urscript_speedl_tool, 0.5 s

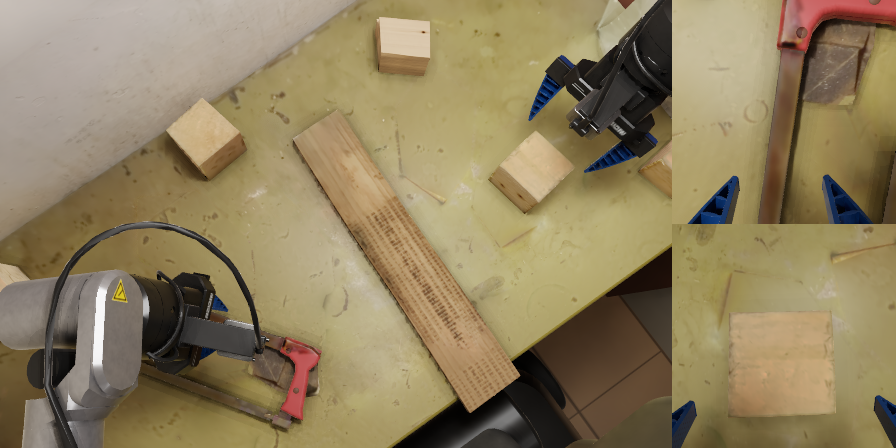R 316 771 275, -31 90 -29, -69 -1 72, 101. L -165 810 18, 32 95 -3, -19 3 -98, 46. Camera 900, 0 98 20, 100 0 0

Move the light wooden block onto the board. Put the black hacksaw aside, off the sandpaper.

speedl(in_tool([-0.002, -0.001, -0.001, 0.00, -0.01, 0.00]), a=5) # right
rq_move(0) # right
speedl(in_tool([0.010, -0.003, 0.020, -0.13, -0.09, 0.27]), a=5) # left
rq_move(138) # left
